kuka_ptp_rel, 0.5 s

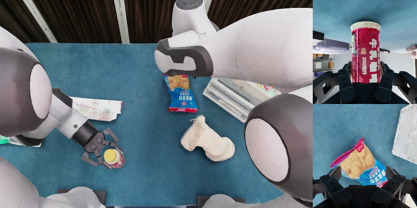R joints 13 17 5 -126 -9 137 7, 512 -98 111, -6 -10 -99, -46 -88 12, 85. L joints -11 18 21 -156 -46 100 -45, 170 140 82, -54 -77 -34, 82 -57 -1, 50. Camera 93 8 854, 35 -1 -94, 5 -100 3

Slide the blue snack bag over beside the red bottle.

R: PTP_REL {A1 -0.41, A2 11.64, A3 -1.54, A4 7.62, A5 -2.37, A6 3.89, A7 -0.39}
L: PTP_REL {A1 0.21, A2 -0.18, A3 -0.24, A4 -0.11, A5 0.00, A6 0.16, A7 -0.12}
L: GRIP(10.2)
